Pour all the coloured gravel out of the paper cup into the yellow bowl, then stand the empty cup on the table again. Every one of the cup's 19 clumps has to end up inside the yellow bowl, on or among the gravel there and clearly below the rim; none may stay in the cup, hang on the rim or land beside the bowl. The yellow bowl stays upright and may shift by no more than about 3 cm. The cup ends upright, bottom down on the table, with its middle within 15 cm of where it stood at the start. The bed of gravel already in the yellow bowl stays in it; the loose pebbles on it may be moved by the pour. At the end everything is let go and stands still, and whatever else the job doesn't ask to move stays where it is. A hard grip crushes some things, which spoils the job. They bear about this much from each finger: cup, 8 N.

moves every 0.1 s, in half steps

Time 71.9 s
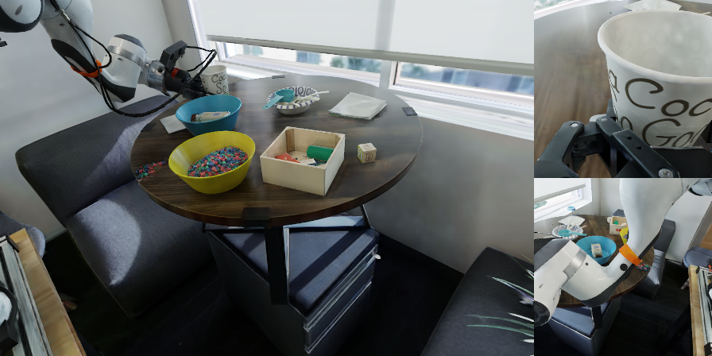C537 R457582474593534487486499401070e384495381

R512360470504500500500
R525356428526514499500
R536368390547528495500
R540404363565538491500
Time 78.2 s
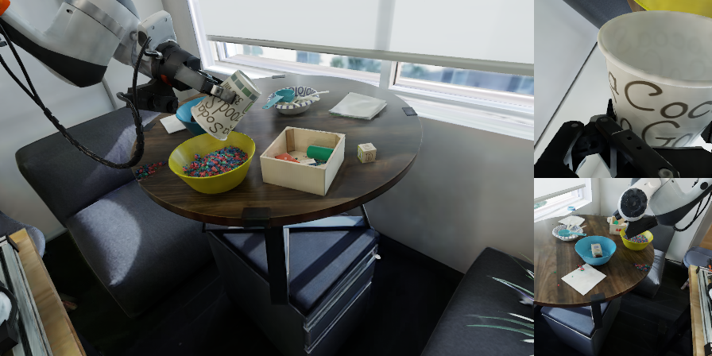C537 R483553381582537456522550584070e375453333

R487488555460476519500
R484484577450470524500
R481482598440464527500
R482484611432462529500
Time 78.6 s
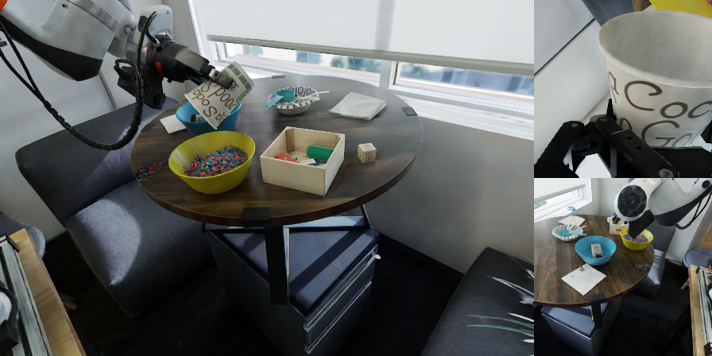C537 R479551391584538461500571571070e374453335

R482492620427460528500
R485502625425460529500
R486510629423462528500
R487514630422462527500
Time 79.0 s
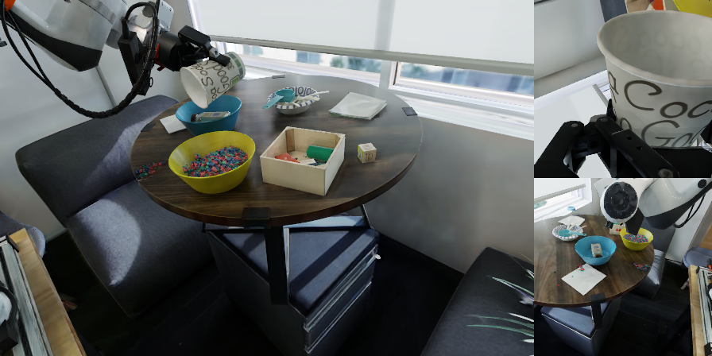C537 R475549408587538467475589537070e375455340

R486518633421462525500
R486522633421462525500
R486526633420462523500
R487528630422462522500
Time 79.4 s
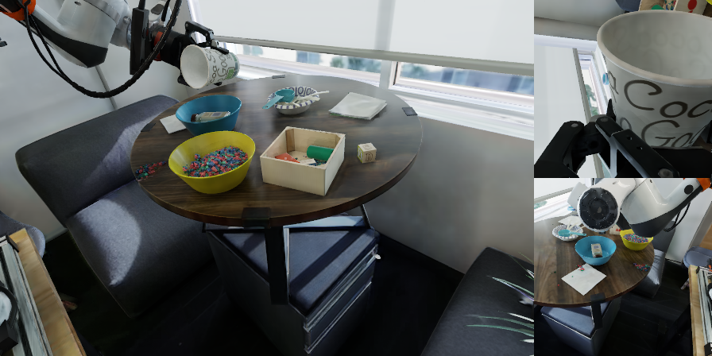C537 R470550426589537473460591492070e378460348

R488530628421464520500
R489532625420464519500
R489536621420462519500
R492538617421462516500
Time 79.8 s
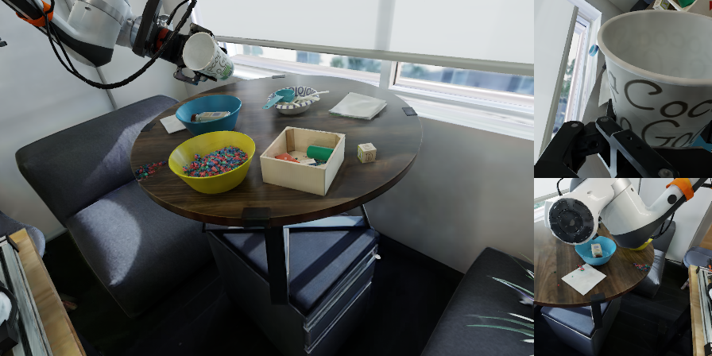C537 R466553442590538478456574449070e380466357

R493540610420462514500
R496538606419460512500
R497542604418460510500
R496546602419460508500
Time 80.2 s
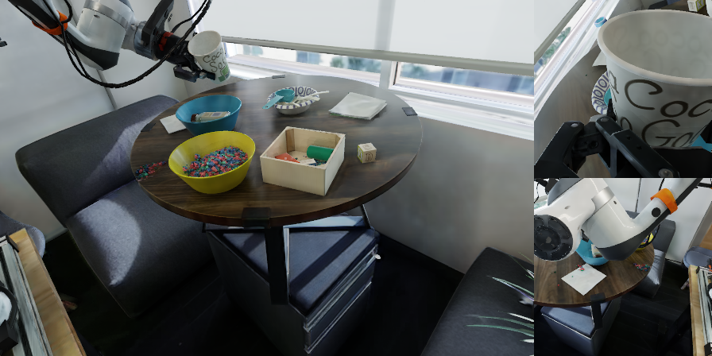C537 R463557456591538483467542415070e382473365

R495560605419460508500
R492572608420460505500
R495596600439472503500
R497614590460482499500
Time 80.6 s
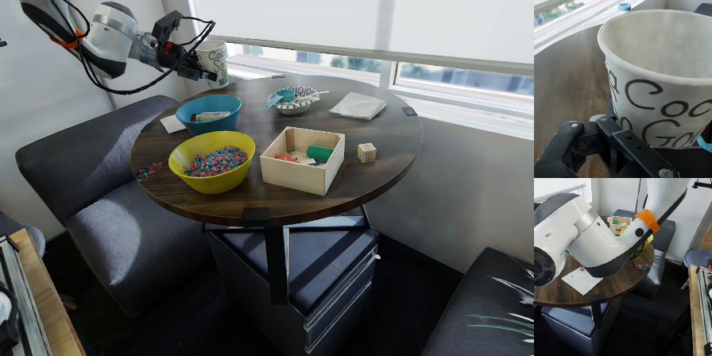C537 R460566469592537488485506401070e383482373

R503614567479494497500
R509606547490498494500
R515582531497502493500
R517562521499502494500
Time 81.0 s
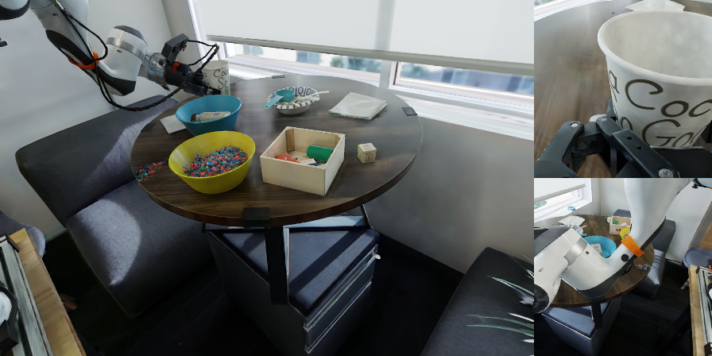C537 R459580474592538488488499401070e384493380

R514536515501502493500
R513520514503502492500
R511512513503502492500
R510510511503502492500
